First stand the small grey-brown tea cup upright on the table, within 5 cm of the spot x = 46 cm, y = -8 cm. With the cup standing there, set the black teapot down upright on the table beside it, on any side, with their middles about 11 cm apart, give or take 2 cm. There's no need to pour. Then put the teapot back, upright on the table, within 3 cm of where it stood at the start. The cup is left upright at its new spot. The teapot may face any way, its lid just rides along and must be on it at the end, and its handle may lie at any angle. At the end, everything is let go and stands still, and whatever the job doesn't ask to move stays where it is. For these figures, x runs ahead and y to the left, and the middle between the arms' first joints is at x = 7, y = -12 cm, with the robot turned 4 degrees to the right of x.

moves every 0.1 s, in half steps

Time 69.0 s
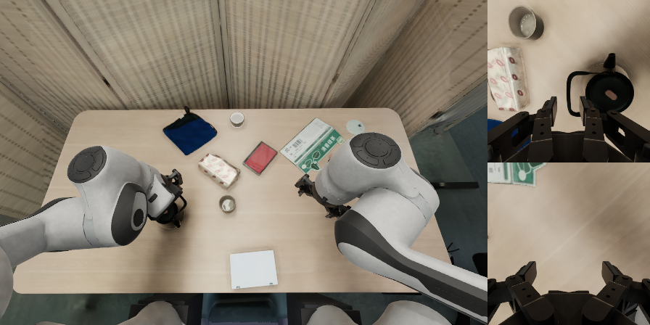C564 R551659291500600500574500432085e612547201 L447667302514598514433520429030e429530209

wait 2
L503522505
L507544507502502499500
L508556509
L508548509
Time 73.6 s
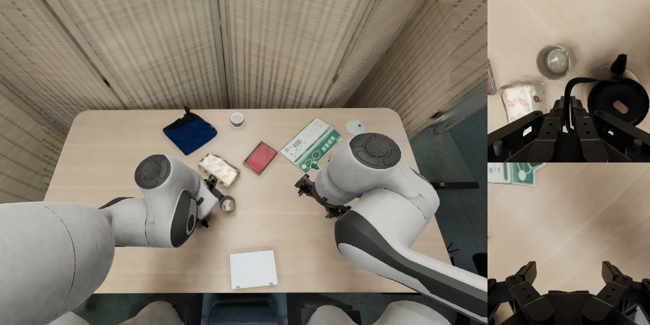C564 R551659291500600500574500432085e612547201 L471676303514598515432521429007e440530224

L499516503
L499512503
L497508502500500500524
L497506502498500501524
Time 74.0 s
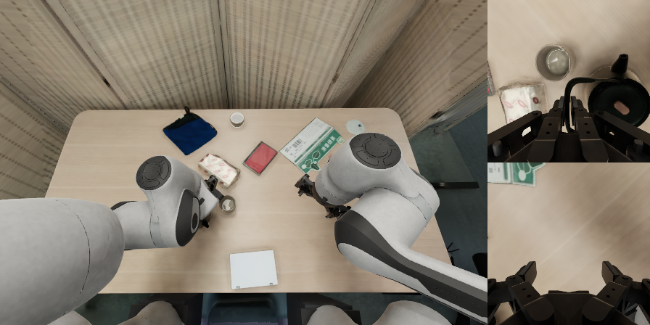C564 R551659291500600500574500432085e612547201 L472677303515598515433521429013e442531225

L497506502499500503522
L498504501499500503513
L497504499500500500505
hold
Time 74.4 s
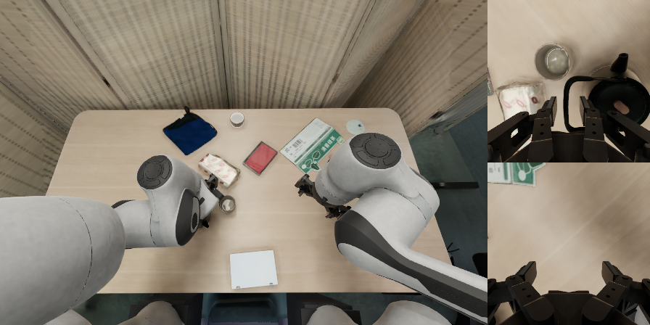C564 R551659291500600500574500432085e612547201 L471678303515598514433521429030e442531226

hold
hold
hold
hold
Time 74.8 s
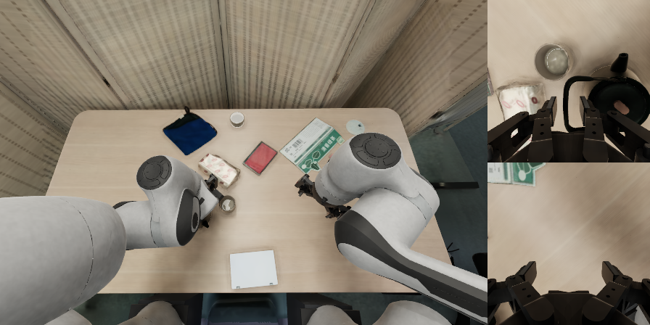C564 R551659291500600500574500432085e612547201 L471678303515598515432521429030e442531226

hold
hold
hold
hold
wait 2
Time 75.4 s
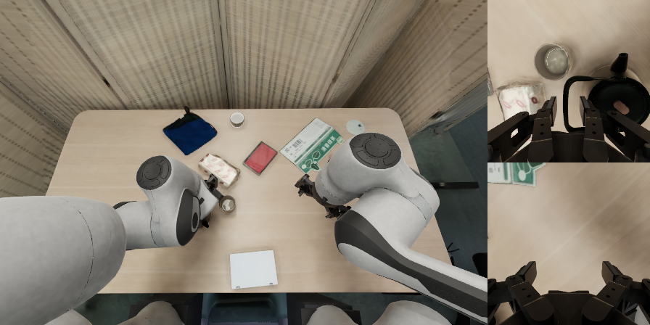C564 R551659291500600500574500432085e612547201 L471678303515598515433521429030e442531226

L501502502500500500469
L501504502500500500469
L500504500500500500473
L500502500500500500482
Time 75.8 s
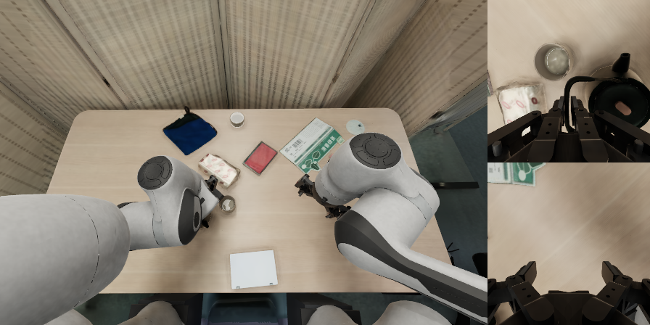C564 R551659291500600500574500432085e612547201 L471678303515598515432521429008e443531227

L499500498500500500491
L499500498500500500493
L499488498500500500493
L499474498500500500493
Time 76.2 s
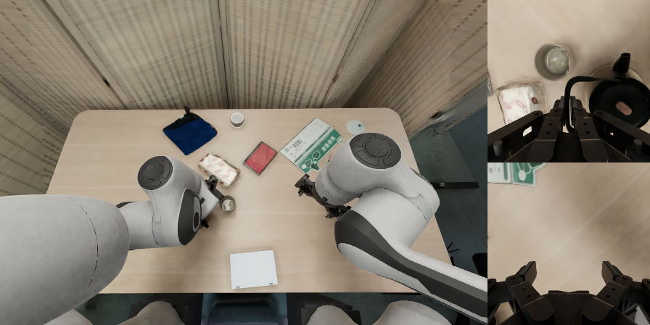C564 R551659291500600500574500432085e612547201 L471678303514598515432520429007e442531225

L499444498
L500422500
L500446500
L501482497
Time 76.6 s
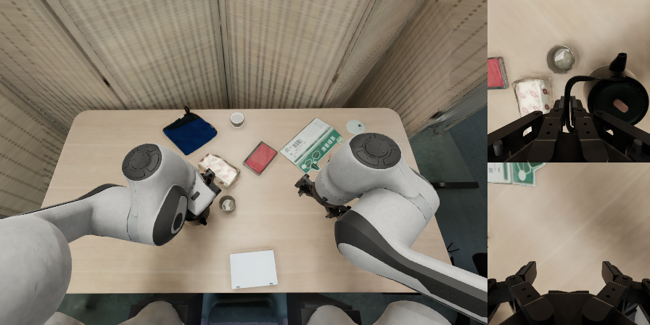C564 R551659291500600500574500432085e612547201 L471667303515598514432521429007e434529214

L503508498
L504502502
L503492505
L501494502
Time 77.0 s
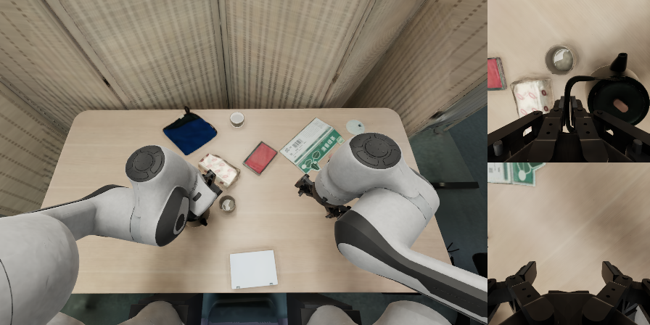C564 R551659291500600500574500432085e612547201 L471668303515598515432521429007e435529215

hold
hold
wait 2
L477496501
L453494501
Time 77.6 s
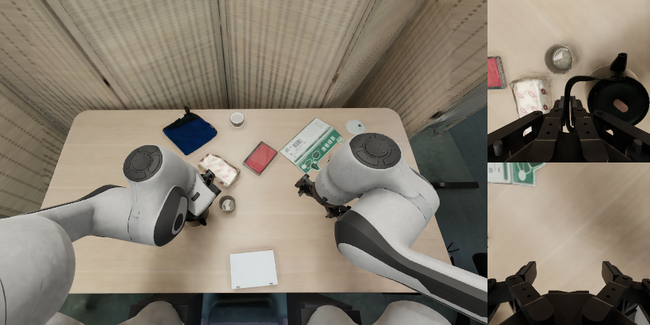C564 R551659291500600500574500432085e612547201 L469667303515598515433521429007e434529214

L432494501
L433496500
L438500499
L440504498
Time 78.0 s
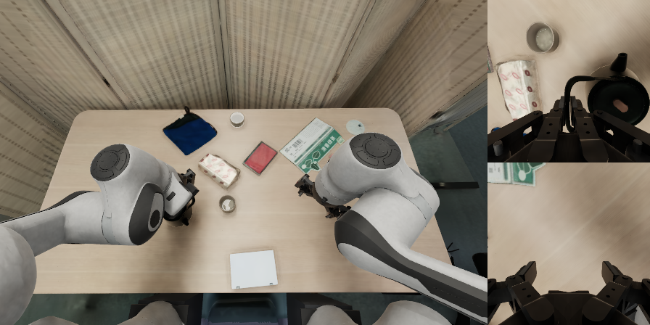C564 R551659291500600500574500432085e612547201 L456666303515598515433521429007e430530210

L462504500
L474516500
L481524500
L471530502
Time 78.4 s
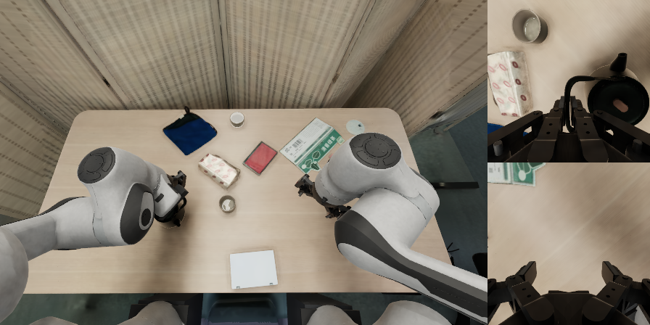C564 R551659291500600500574500432085e612547201 L449670303515598515433521429007e429530212

L482528502
L498522504
L504522502
L498518504
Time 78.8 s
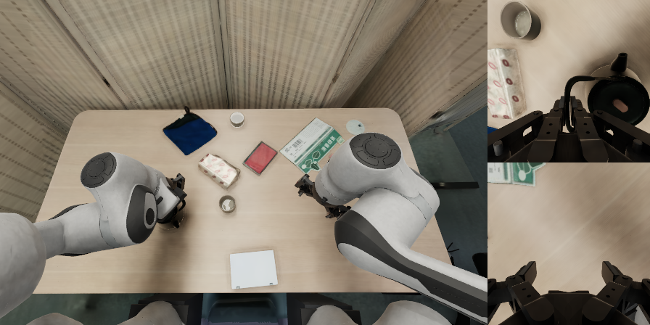C564 R551659291500600500574500432085e612547201 L448674303515598515433521429007e431530218

L498516504
L498516504
L499518503
L498514504
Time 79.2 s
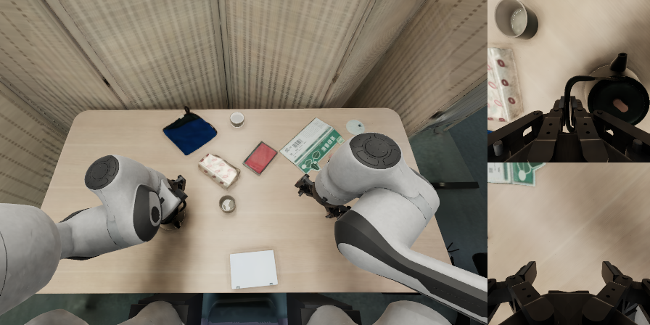C564 R551659291500600500574500432085e612547201 L448677303515598515433521429007e432530221

L498506504
L497504502
L497504502
L497504502
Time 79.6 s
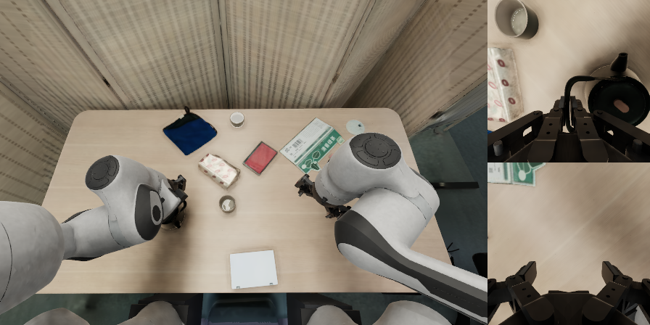C564 R551659291500600500574500432085e612547201 L448677303515598515433521429007e433530222

L497504502
L497504502
hold
hold
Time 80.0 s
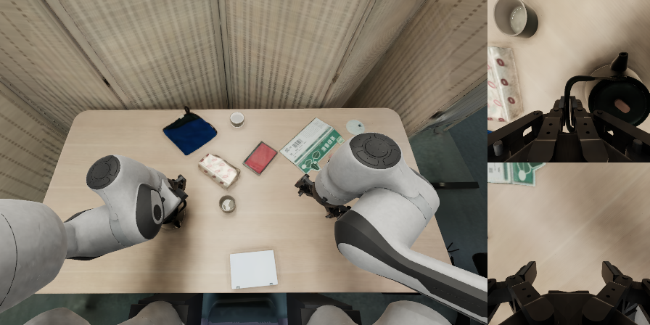C564 R551659291500600500574500432085e612547201 L448677303515598515433521429007e433530223

hold
hold
L499498498498500501524
L499498498498500501524
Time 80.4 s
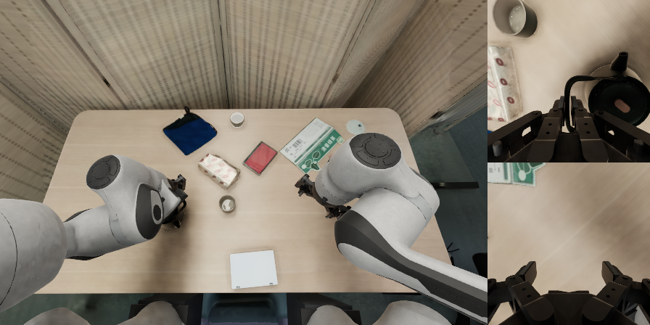C564 R551659291500600500574500432085e612547201 L448677303514598514432520429012e433530222

L498490497500500500522
L502480496500500500514
L499460491500500500505
L494448490
